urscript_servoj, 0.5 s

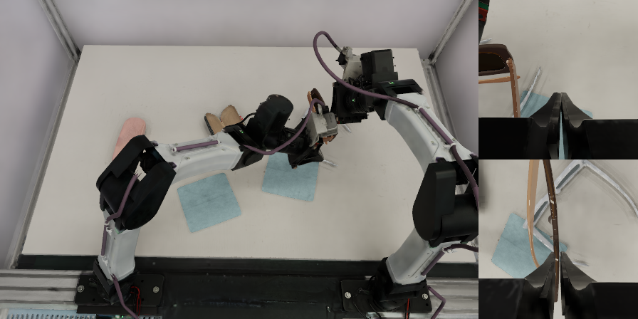R joints 8 97 79 -37 -18 2, 398 -190 142, 51 38 -77, 29 -92 -27, 4. L joints -50 113 79 10 30 13, 294 -160 130, 10 -90 -42, -99 -12 2, 0. Camera -176 17 938, 49 2 -87, 3 -100 -1
servoj([0.1467, 1.6874, 1.3708, -0.6481, -0.3140, 0.0312]) # right
rq_move(242) # right
servoj([-0.8728, 1.9719, 1.3713, 0.1803, 0.5277, 0.2197]) # left
rq_move(255) # left

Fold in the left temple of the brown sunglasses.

rq_move(255) # right
servoj([-0.7354, 2.0263, 1.4927, 0.0884, 0.6576, 0.3019]) # left
